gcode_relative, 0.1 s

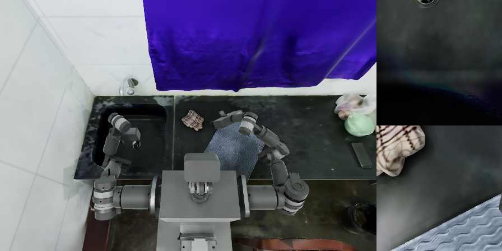R 479 -133 99, 37 43 -83, 54 -82 -19, 86. L 368 406 16, -2 -3 -100, 0 -100 3, 86. Camera -122 36 1208, 46 1 -89, 0 -100 -1

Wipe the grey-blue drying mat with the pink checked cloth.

T1 G91 G1 X11.3 Y22.6 Z7.2 A0.2 B-4.7 C3.1 S86.0
